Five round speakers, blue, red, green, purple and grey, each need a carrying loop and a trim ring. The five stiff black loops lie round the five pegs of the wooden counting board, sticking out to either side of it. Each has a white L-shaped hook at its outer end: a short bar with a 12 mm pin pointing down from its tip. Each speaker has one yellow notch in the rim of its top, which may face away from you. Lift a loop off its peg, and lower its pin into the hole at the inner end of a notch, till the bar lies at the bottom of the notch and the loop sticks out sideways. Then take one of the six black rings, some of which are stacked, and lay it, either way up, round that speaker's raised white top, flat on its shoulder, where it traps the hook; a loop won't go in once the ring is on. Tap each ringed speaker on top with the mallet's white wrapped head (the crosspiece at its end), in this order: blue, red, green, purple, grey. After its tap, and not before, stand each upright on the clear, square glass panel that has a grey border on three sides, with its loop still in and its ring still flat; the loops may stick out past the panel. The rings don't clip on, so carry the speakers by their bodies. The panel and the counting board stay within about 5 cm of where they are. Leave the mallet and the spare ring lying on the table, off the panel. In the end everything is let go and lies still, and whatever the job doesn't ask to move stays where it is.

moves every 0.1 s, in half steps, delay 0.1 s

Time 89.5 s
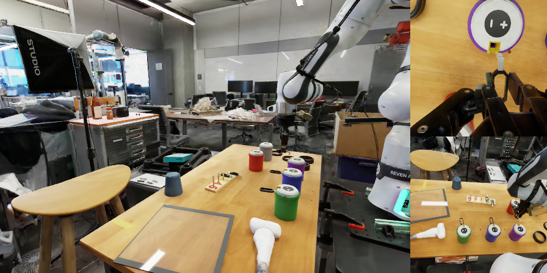C513 R591575483501600500468500405019e645432414

R498502508499512502490
R499504510499510502490
R500506513499510502490
R498506512499508502490
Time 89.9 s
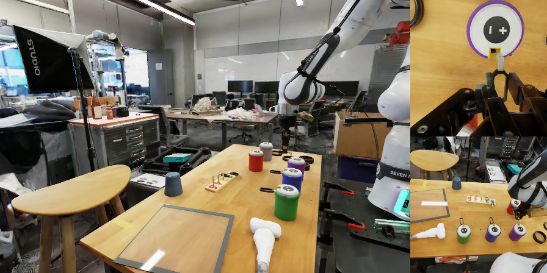C513 R593576483501600500463500407019e645432413

R493504510499506502490
R488502511
R484502510
R484500512
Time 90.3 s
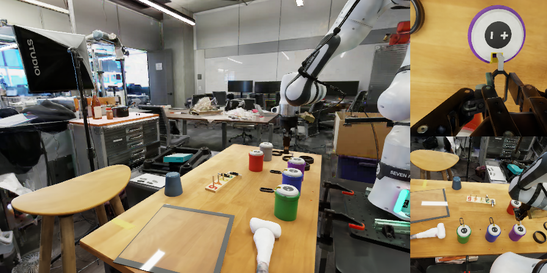C513 R594577483501600500461500408019e645432414

R484500510
R484500510
R484500510
R487500508
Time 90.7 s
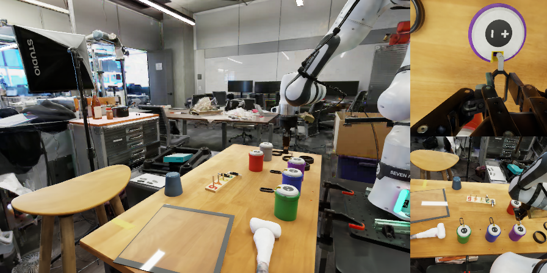C513 R593577484500600500461501408019e644433415

R490500505
R496500501
hold
hold
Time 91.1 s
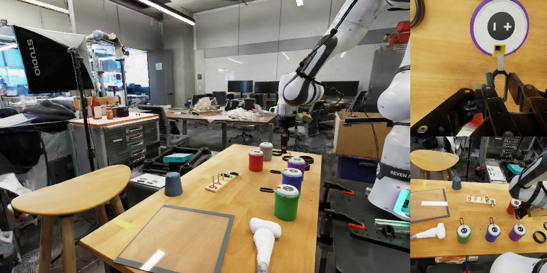C513 R592577484500600500461500408019e644433416

R501498496
R501498496
R501498496
R501498496
R501498496
R501498496
R503498497
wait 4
R500502500
R500506500
R500512500
R500518500
R500524500
R499530502
R499532502
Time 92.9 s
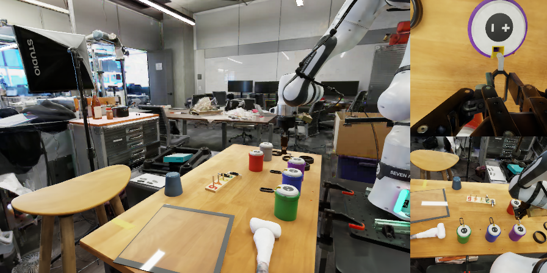C513 R592578484501600499461499408019e643433417

R498532506
R498530506
R498530508
R498528508
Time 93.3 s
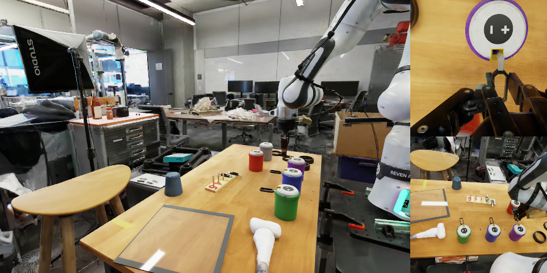C513 R592581483500600498461498408019e642433419

R499528508
R499528508
R500528506
R502528507
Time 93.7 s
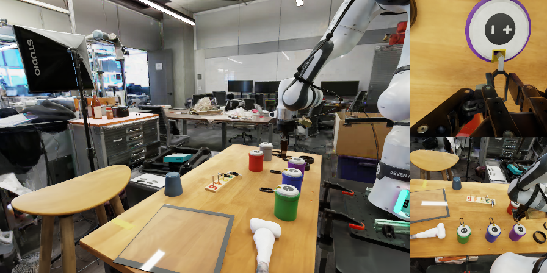C513 R592583483500600498460498408019e642434421

R503528505
R503528505
R503528503
R501524504
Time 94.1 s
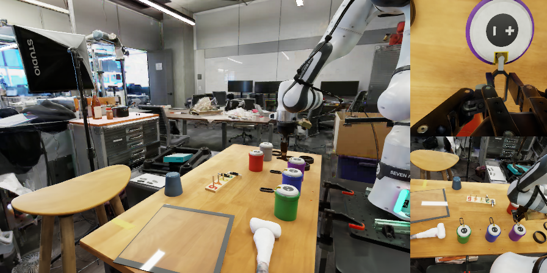C513 R592585483500600498460498408019e641434422

R501520504
R501518504
R501516504
R501514504
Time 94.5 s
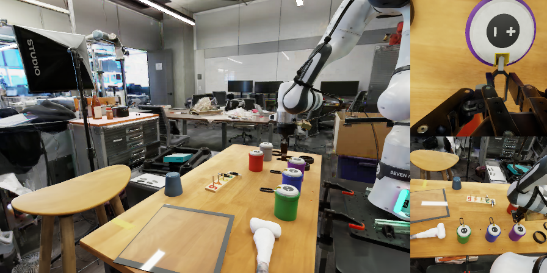C513 R592585484500600498460499408019e640435424

R503512503
R501508503
R503504503
hold
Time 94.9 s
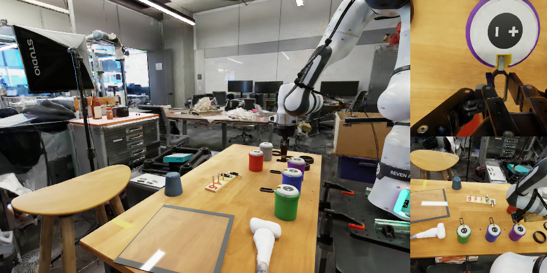C513 R592587484500600500461500408019e640435425

hold
hold
hold
hold
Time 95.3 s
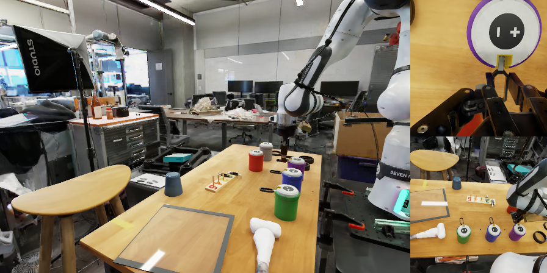C513 R592587484500600500460500408019e640435425

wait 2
R499498497500500500518
R499498497500500500518
R499498497500500500518
R499498497500500500509
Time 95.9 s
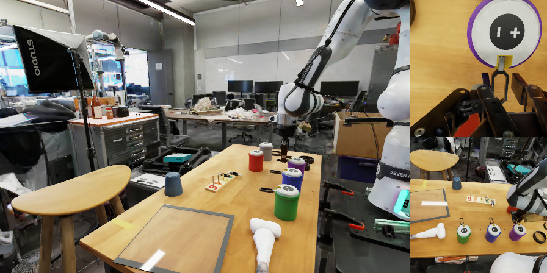C513 R592587484500600500460500408036e640435425

hold
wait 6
R500488500
R500476500
R496454499
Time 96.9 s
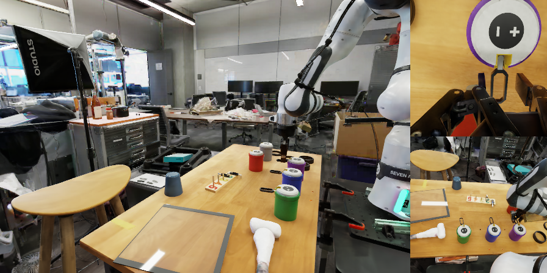C513 R592586484500600500461500408036e641435424

R490434497
R461442496498504499500
R432454497498508499500
R423474497496508501500
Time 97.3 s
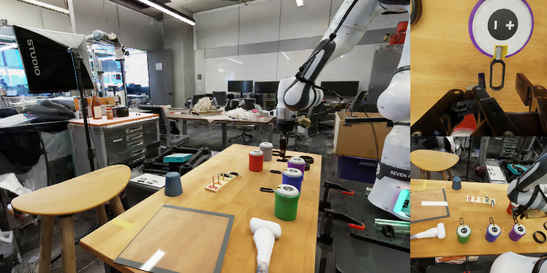C513 R589579485500600502459502409036e642434419

R411494497496510501500
R403510501494510500500
R400522504492510498500
R393530506492510498500
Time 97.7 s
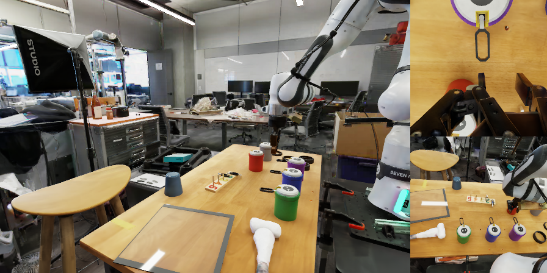C513 R577577484499600503455502411036e640434420

R390534509492510498500
R393536508492510498500
R392536510492510498500
R392536510493510496500
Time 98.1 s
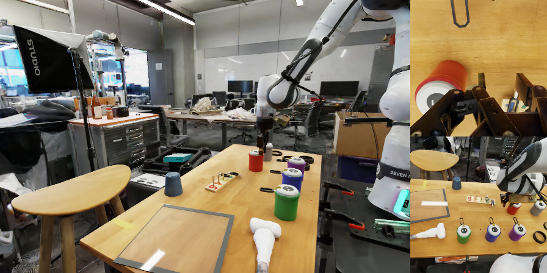C513 R561579484498600503450501414036e633438428

R394536510493510496500
R400536510493510496500
R413536510495510496500
R427536512495508494500
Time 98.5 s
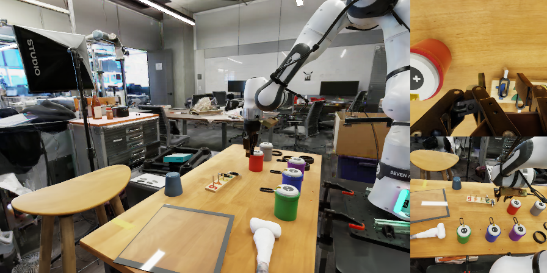C513 R548582484497600502446500416036e627442434

R441534513495506494500
R456530513496504492500
R465530512498504493500
R471530512498504493500
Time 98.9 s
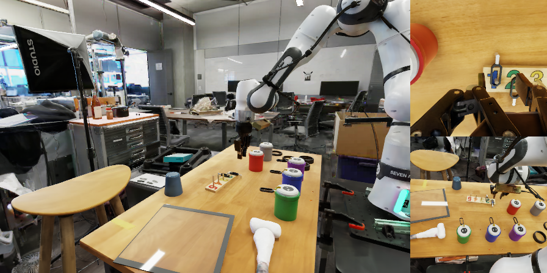C513 R542583485497600501444499417036e623445437

R476530509498502493500
R479530508498502493500
R479530508498502493500
R479530508498502493500
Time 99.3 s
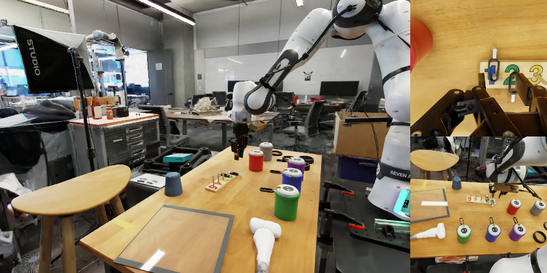C513 R539585485497600501443499418036e621447439

R482530509498500493500
R487526508498500493500
R493524508498500493500
R496522507498500493500
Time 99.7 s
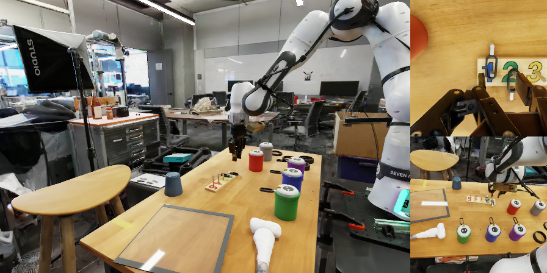C513 R537586485497600501442499418036e620448440

R498520508498500493500
R498520506498500493500
R496518505
R495514503
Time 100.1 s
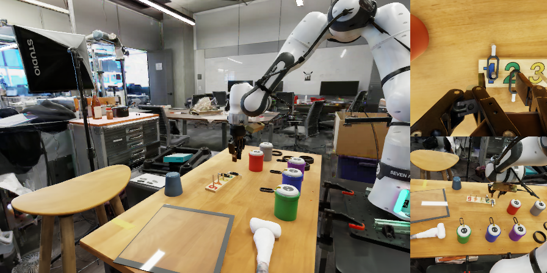C513 R537587486499600500442500418036e619449441

R497508503
hold
hold
R503496499
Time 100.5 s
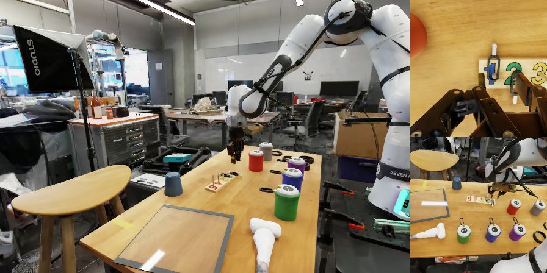C513 R537589486500600500442500418036e617451442

R503496499
R503496497
R503496497
R503496497
R503496497
R503496497
R503496497
R503508497
R503518497
R503536497
R501550498
R498560499
R495562503
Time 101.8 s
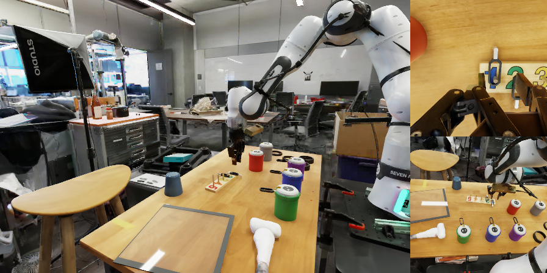C513 R538593485502600499443501418036e616452443

R492552504
R490542505
R487534507
R487530508
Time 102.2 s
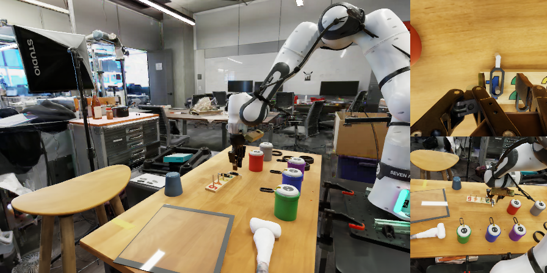C513 R538598485502600499443500418036e614454444

R487530508
R487532508
R487532508
R485532508
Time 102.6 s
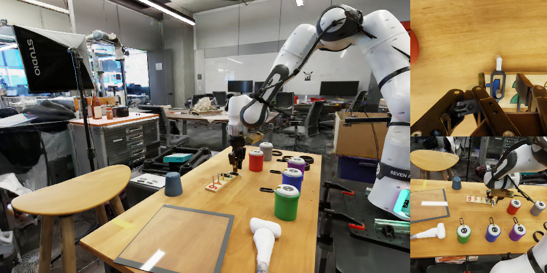C513 R539600485502600499443501418036e613455445

R484532510
R484528510
R484522510
R484518510
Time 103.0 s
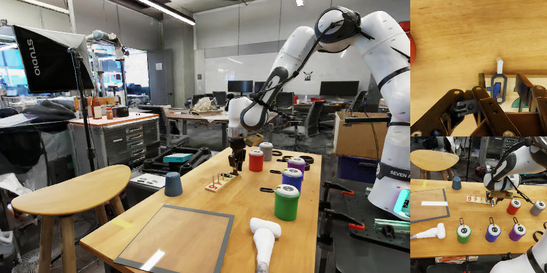C513 R539602485502600499443500418036e612456445

R484516510
R484516510
R486516510
R489516507
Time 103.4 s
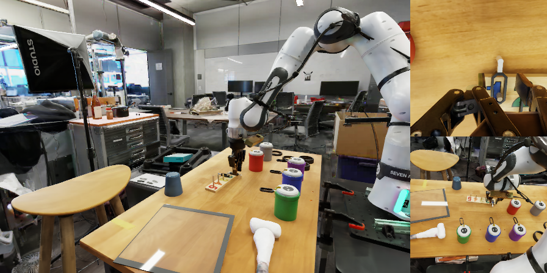C513 R538603485501600500443500418036e612457446

R492512506
R495506503
hold
hold
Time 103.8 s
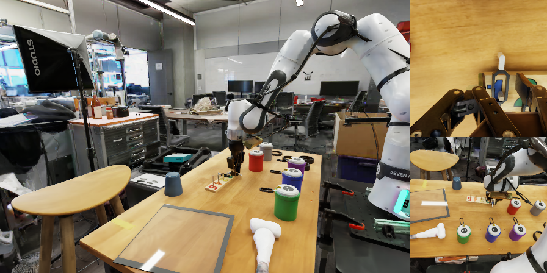C513 R537605486500600500442500418036e611459447

R500496500
R503496499
R503496499
R503498499
R503498499
R503498499
R503498499
R503498499
R503498499500500500463
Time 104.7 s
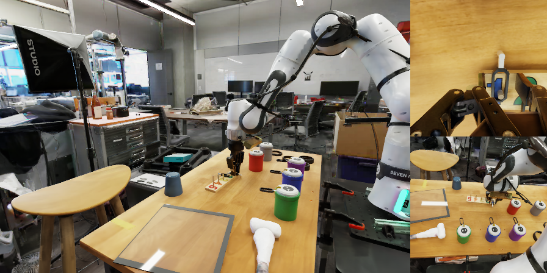C513 R536604486500600500442500418034e611459447

R503498499500500500463
R503498499500500500467
R503498499500500500477
R503498499500500500480
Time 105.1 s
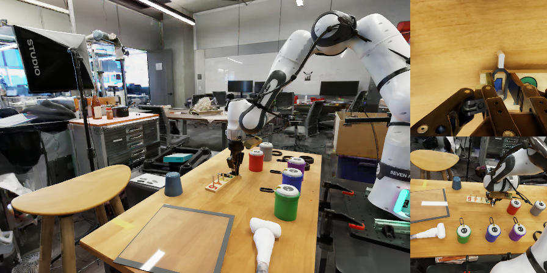C513 R536604486500600500442500418019e611459447

R503498499500500500480
R503498499500500500480
R503498499
R503498499
R503498499
R503498499
R499486502
R494474505
R492448506
R492424506
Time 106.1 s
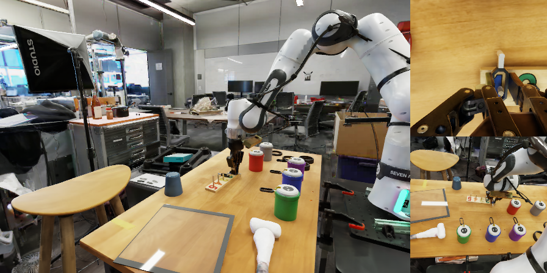C513 R536601488499600501442501418019e613456445

R494392505
R497368501
R520372529494498500490
R543386558494496500490
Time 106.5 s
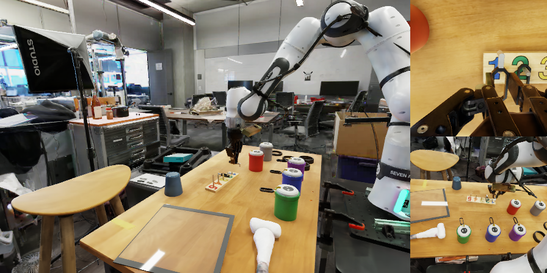C513 R535585490500600503441502419019e617451441

R556422576494494500490
R557452579492494499490
R550472575491494501490
R529486549491494501490
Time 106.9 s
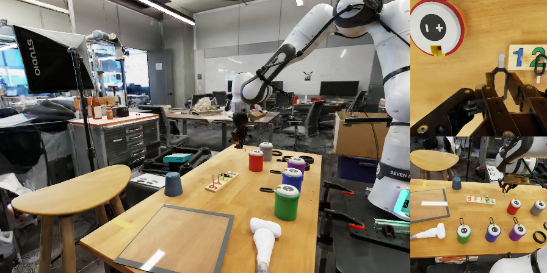C513 R545574502501600503442503419019e624446439

R522492549491494501490
R519496546493494502490
R518498548493494502490
R517500547493494502490
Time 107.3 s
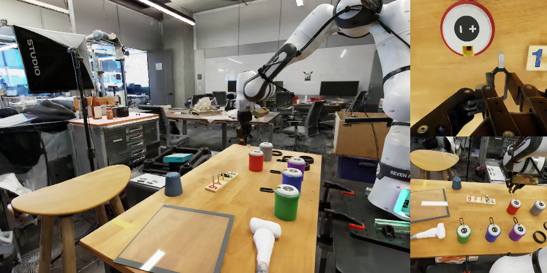C513 R550573510501600503442503418019e626446441

R511502539491496501490
R503510530491496501490
R497518524491496503490
R493522521492496504490
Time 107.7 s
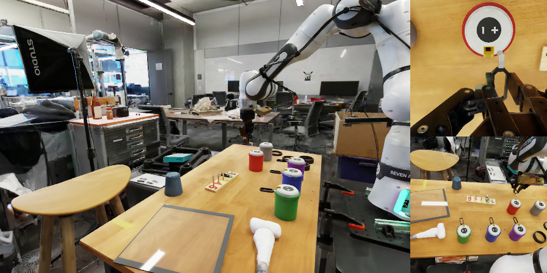C513 R554572514501600503443504418019e627446442

R491524520492496504490
R491524522492496504490
R490524526494496505490
R490524526494496505490
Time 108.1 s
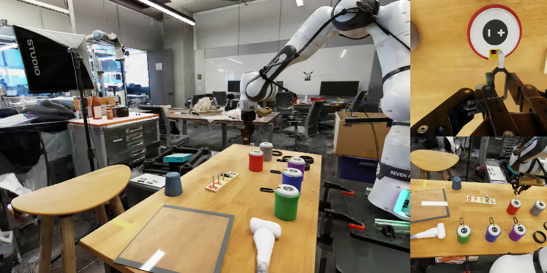C513 R556574516502600502443503418019e627447443

R486520523494496505490
R483516520494494505490
R482514517494494505490
R481512515494496505490
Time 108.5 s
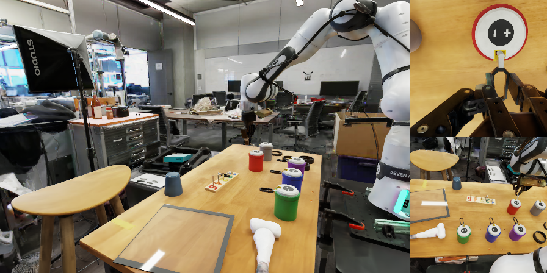C513 R556575517502600502443503418019e627447444

R483512514494496505490
R484512512494496505490
R486512510494496505490
R489510507
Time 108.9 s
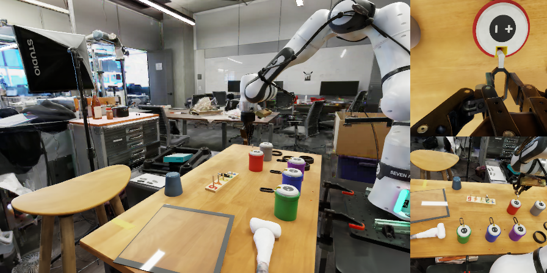C513 R555576518501600501444501417019e626448445

R491504501
R495500496
R498496493
R500494494
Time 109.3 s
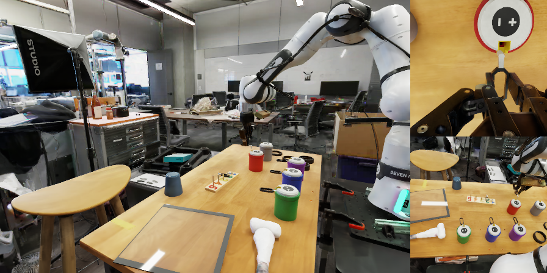C513 R554577519500600500445500417019e625450447

R504496495
R505496497
R505496497
R505496497
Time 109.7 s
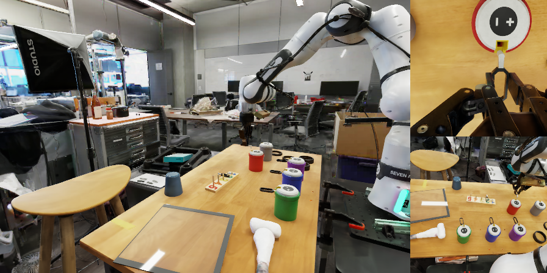C513 R554577519500600499445499417019e626450447

R503496497
R503496497
R503496497
R501498492
R499502489
R499506489
R499510491
R500516494
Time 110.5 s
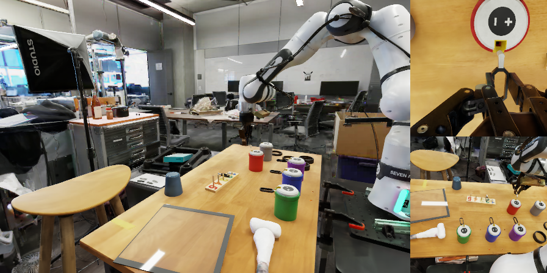C513 R553577518500600499445499416019e626449447

R499522496
R499526497
R498530499
R496534501
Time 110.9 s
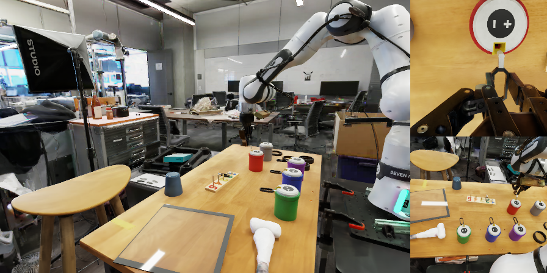C513 R554578517500600498445499416019e625450447

R496534501
R494534505
R494532506
R494532506506502502490
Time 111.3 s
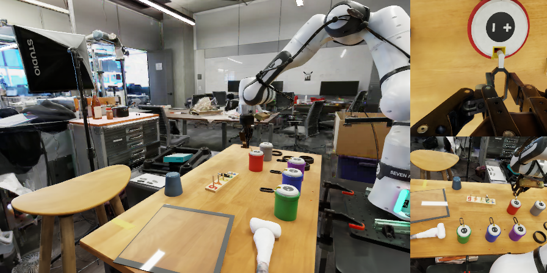C513 R554580517501600497445498416019e625451448

R493530508506502502490
R496530507506502502490
R496530507506502500490
R498530506506502500490
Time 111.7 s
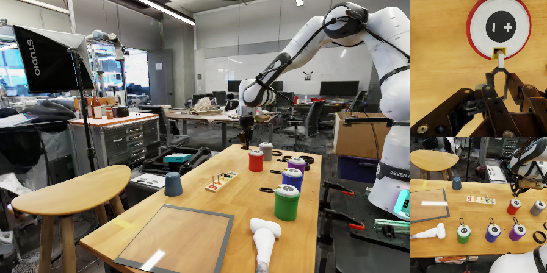C513 R554582517500600497445498416019e624451449

R498532506506502500490
R500532506506502500490
R501534503506502500490
R501530503506502500490
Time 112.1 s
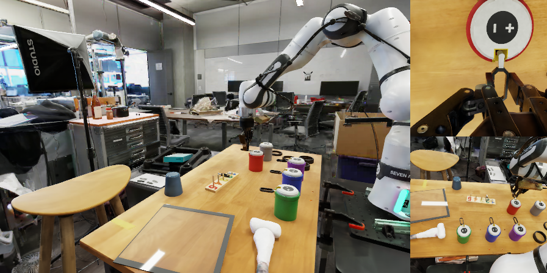C513 R554584516500600497445498417019e624452450

R501526504506502500490
R501522504506502500490
R501520504506502500490
R501520504506502500490
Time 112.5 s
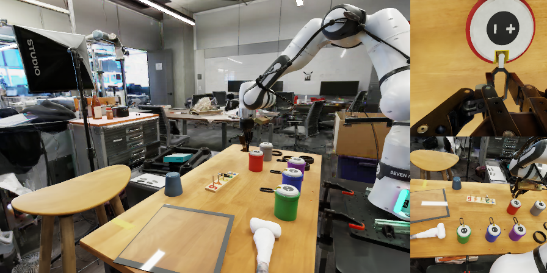C513 R554585516500600497445497417019e624452450

R501520504506502500490
R501516504
R501510504
R501504504
